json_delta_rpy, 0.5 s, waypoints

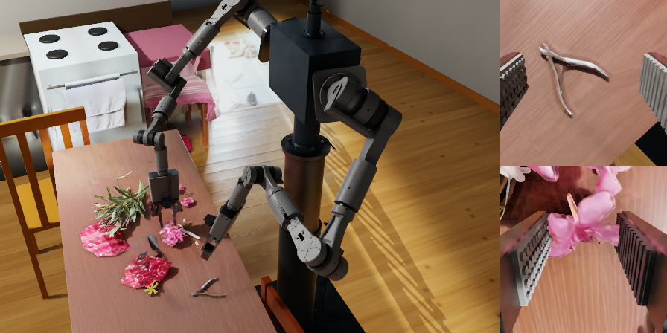R 463 -102 28, 2 6 -100, 100 -6 1, 38. L 400 217 158, 27 -26 -92, -70 -72 0, 65. Base. Camera 712 1367 1261, -29 -77 -56, -94 35 0

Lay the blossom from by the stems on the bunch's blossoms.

{"right": {"position": {"x": 1.2, "y": 1.6, "z": -8.7}, "rotation": {"roll": 0.0, "pitch": -0.1, "yaw": 0.0}, "grip": 0.50}, "left": {"position": {"x": -0.2, "y": 0.0, "z": 0.1}, "grip": 0.82}}
